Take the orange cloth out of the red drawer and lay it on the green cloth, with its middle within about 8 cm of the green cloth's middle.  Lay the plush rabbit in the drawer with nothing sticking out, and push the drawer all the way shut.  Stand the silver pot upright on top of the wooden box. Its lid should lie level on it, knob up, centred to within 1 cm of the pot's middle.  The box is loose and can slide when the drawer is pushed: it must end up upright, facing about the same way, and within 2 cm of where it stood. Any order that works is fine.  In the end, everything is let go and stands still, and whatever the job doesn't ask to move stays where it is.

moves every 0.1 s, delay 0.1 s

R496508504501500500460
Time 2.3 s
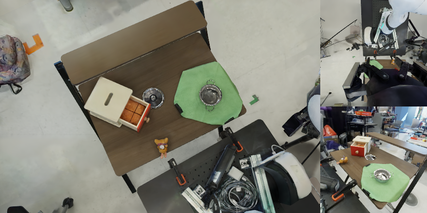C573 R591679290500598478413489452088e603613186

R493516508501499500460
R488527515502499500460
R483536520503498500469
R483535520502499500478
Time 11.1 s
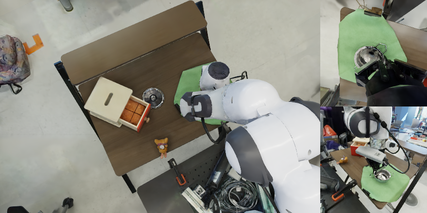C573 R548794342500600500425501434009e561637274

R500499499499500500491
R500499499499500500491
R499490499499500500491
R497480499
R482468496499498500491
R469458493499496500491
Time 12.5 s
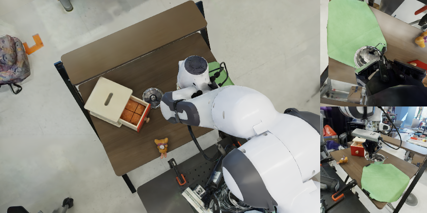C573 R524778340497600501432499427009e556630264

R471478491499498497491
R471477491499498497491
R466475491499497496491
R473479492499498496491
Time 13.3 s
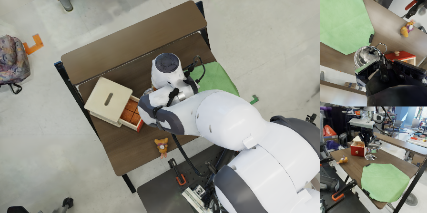C573 R500768337497600500439498420009e551629259

R471482492500498496491
R468483493500497496491
R463483492500497496491
R471487494500498496491
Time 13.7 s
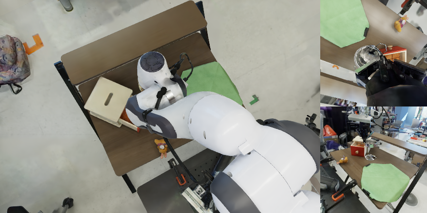C573 R489763335496600500443498418009e549629258

R469489495500498496491
R467492496500497495491
R462492497500497495491
R469495498500498495491
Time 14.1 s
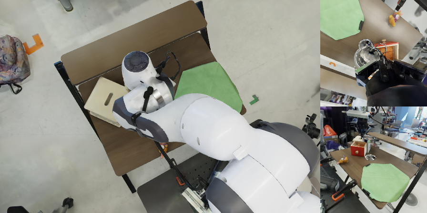C573 R478759333496600500447498415009e546630257

R467496498500498495491
R465497498500498495491
R459497498501498495491
R468498499501499496491
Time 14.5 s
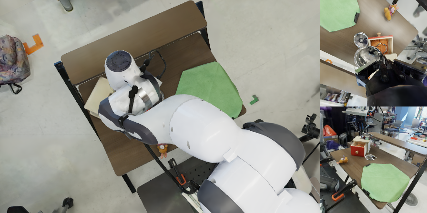C573 R467757332496600499451497413009e542634257

R466501498501498496491
R464502498501498495491
R459503498501498495491
R468503499502499495491
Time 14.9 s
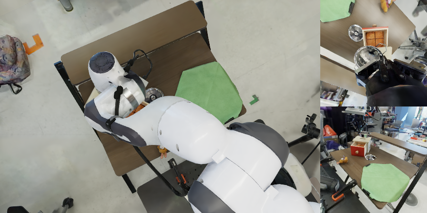C573 R456757330496600498454497411009e537638258

R471508500502499495491
R475511501502499495491
R477512501502499495491
R483510502502500495491
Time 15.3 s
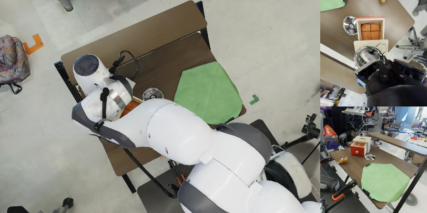C573 R447759329496600499457497410009e533644259

R489512502502500495491
R494512502502501495491
R497512501501502495491
R498511501501502495491
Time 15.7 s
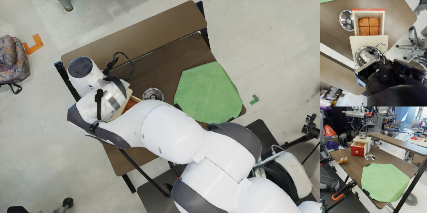C573 R444763330496600499458497409009e530648260

R499508500502502496491
R499507500502502496491
R500507500502502496491
R500508500502502496491
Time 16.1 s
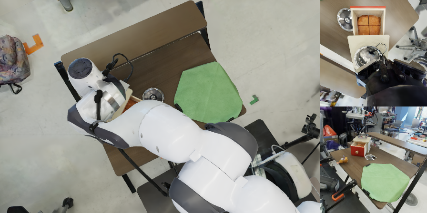C573 R443766330497600498458497409009e529650261

R500507500502502496491
R500505500502502496491
R500505500502501496491
R500505500502501496491
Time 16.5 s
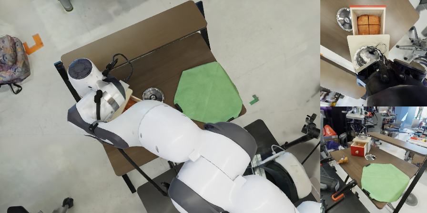C573 R443766330497600498458497409009e529651261

R501505500502501496491
R501505499502501496491
R501505499502501497491
R502504499
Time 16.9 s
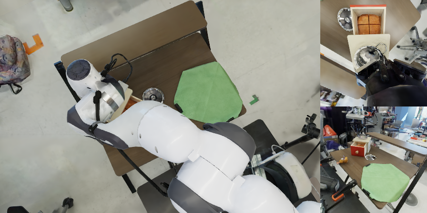C573 R443767330499600500457499410009e529652261

R502503499
R502503499
R502502499
R502502499
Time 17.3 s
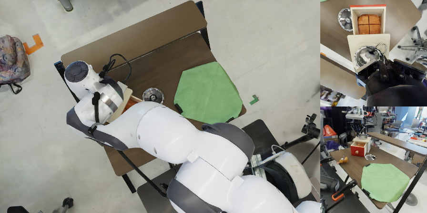C573 R443767330500600501457500410009e528652261

R502502499
R502502499
R502502499
R502502499
R502502499
R502502499
R502502499
R502501499499501500526
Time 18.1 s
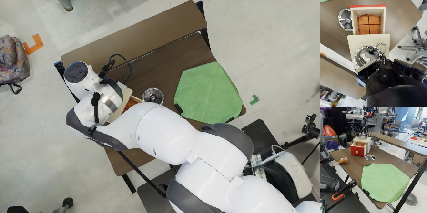C573 R443767330500600501457501410009e528652260

R502501499499501500526
R502501499499500500525
R498496501500500501516
R497481502501500501507
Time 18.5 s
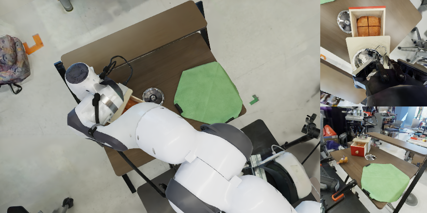C573 R444769329501600499456500410032e528653261

R497471502
R511461501500500501523
R526454498500499501523
R541462495500499501523
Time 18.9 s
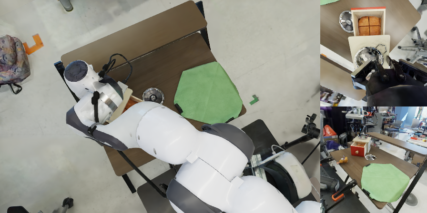C573 R444765330501600500456501410040e529651260

R552472491499499501514
R556482489
R544487490500497502500
R542492489501497502500
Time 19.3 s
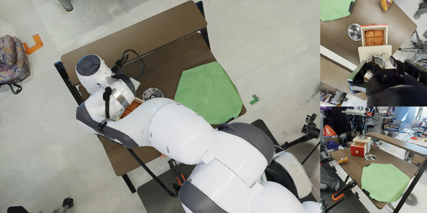C573 R457760330503600499454500411058e535641258

R542494489501497503500
R546495489502496503500
R536493491502496503500
R528504492502497503500
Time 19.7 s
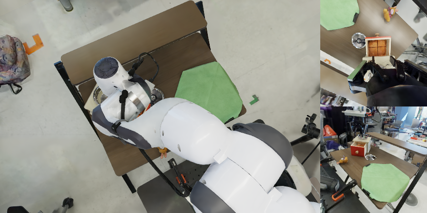C573 R471762328503600498454500411058e540635257

R520516493502497504500
R515522494502496504500
R509529496501496503500
R503531499501497503500
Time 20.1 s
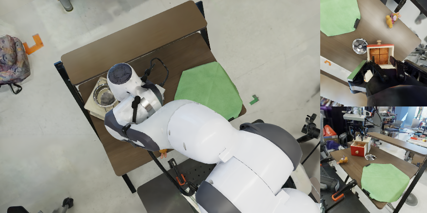C573 R477767326503600499454500411058e542634257

R497526502501497503500
R494523503502497504500
R492520504502497504500
R492512504502497504500
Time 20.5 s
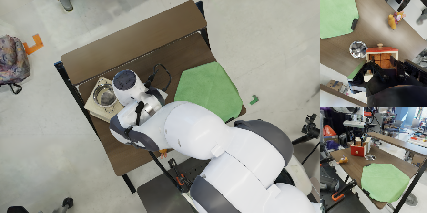C573 R479778325504600499454500411058e539637259

R491510504501497504500
R491508505501497504500
R490507505501497504500
R490505505501496504500
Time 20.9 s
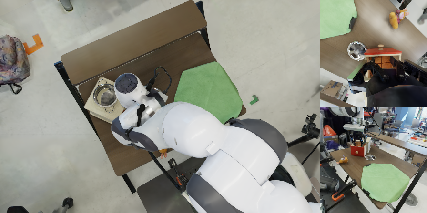C573 R479781325504600499454500411058e538639260

R489505505501496504500
R489505505502497504500
R489506505502497504500
R489507505501497504500
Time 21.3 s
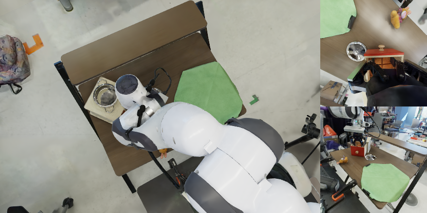C573 R479784325504600499455501411058e538641261

R489505505501497504500
R489502505501497504500
R489500505501497504500
R489499504501497504460
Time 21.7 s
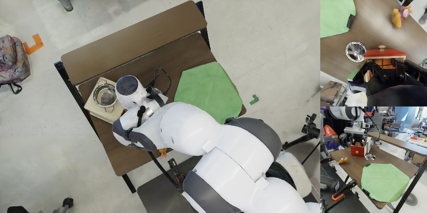C573 R479786325504600499455501411058e537642262

R489499504501497504460
R491499503501498503460
R496502500500498502460
R498506497500498501464
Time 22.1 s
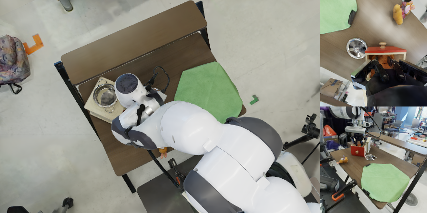C573 R477783328501600501456501410029e537642262

R499508495499498501471
R499508494499499501472
R499508494499499501472
R499507494
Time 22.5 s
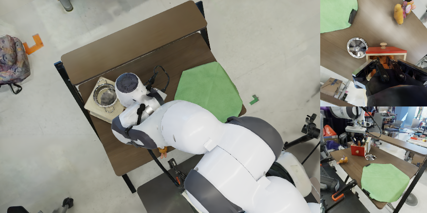C573 R477783328501600500456501410029e538642262

R499507494
R499507494
R499507494
R499508494
R499507494
R499507494
R499507494
R499507494
R499507494
R499507494
R499508494
R499508494
R499507494
R499507494
R499508494
R499507494
R503504492
R507501490
R512497488
R516494486
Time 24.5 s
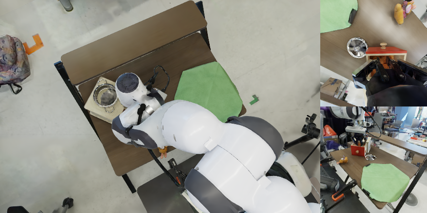C573 R477783328500600500457501410028e538641262

R518490485
R519486485
R515482486498499496490
R511477489496499493490
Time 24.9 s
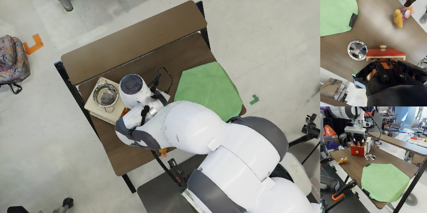C573 R480783326500600500457500410028e539640262

R508472491495499489490
R506467493494499486490
R505464497494500483490
R505462500494501481490
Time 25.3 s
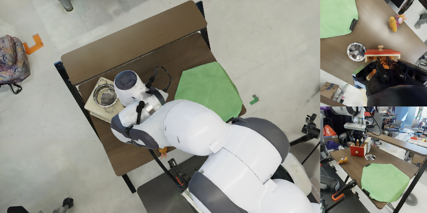C573 R480778323509599493458497409028e539639261

R505463502495501480490
R504466504495501479490
R505467505496501481490
R505467506497501483490
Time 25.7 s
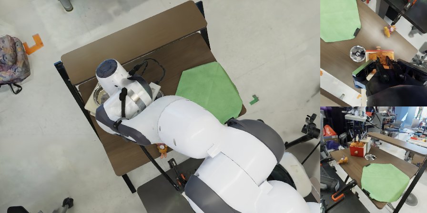C573 R480769323522597486458496409028e537640260

R508464505499501486490
R510460505500501487490
R514453504503501494490
R517446503506501500490
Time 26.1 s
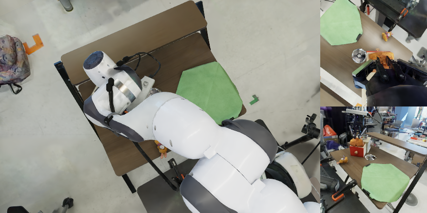C573 R480761323531593481458495409028e536641260

R533444507508505503490
R549443508509508505490
R559455511508510505490
R563468509507511504490
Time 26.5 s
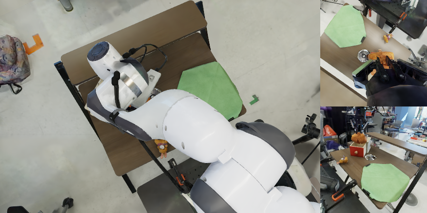C573 R486751327526595485455498411028e541634257

R562479507506511503490
R544487501504508502490
R541493501504508502490
R540497503505509503490
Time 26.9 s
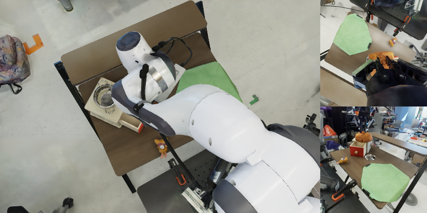C573 R502747332522597487446500416028e551626255

R546499506505511504490
R538496503504510503490
R539498503505511504490
R538500503505511504490
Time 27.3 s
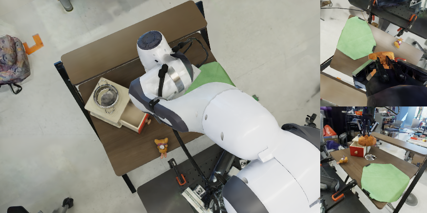C573 R512750335518598488440502420028e554624255

R542503504506513505490
R534500502504511504490
R535502502504511504490
R535504503504511504490
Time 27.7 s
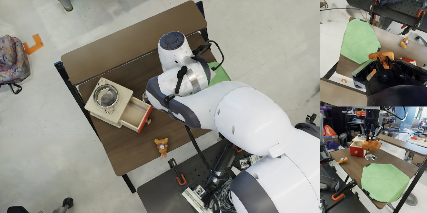C573 R523754338513599490432502427028e558623255

R539508505505512504490
R531504503504509503490
R532505504504509503490
R533507505504509504490
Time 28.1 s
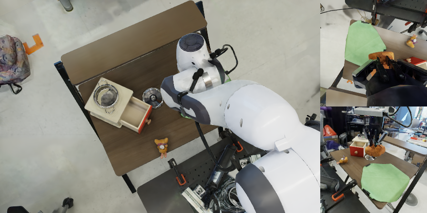C573 R532759341510599492425502433028e561622257

R537511507504510505490
R531508505503507504490
R532510507503507503490
R533513509504508503490
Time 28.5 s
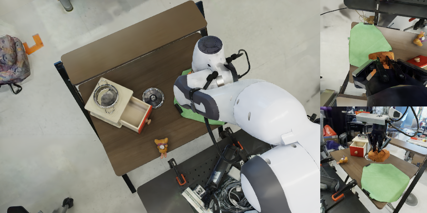C573 R543764344505600495419501441027e564623259

R534515510504509503490
R533519509504508503490
R529520508504507503490
R520516506503505502490
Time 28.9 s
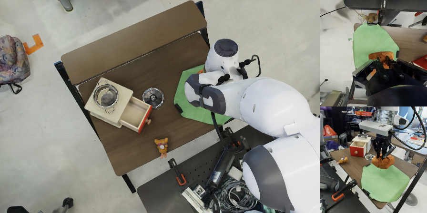C573 R551769346502600498415500448027e565625262

R512514503502503502490
R505512502
R502511501
R501508501
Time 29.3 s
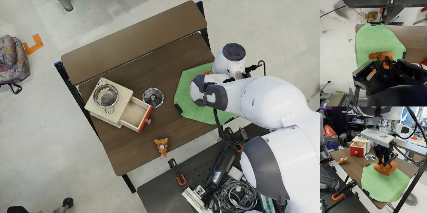C573 R556775347501600499413500451027e565628266

R500506502
R499505502
R498504503
R498505503
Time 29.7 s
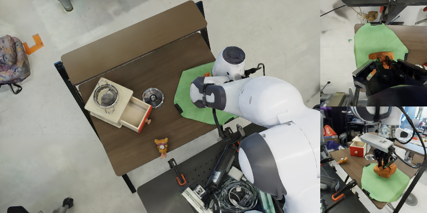C573 R557779347501600499413500451027e565629268

R498504504
R499502504
R499499505
R499496505
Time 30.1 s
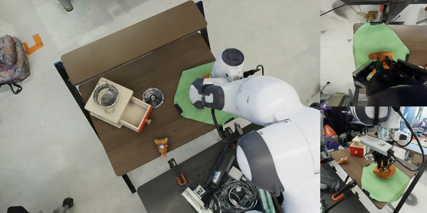C573 R557782347501600499413500451027e565631269

R498495504
R498494504
R498495503
R498495503
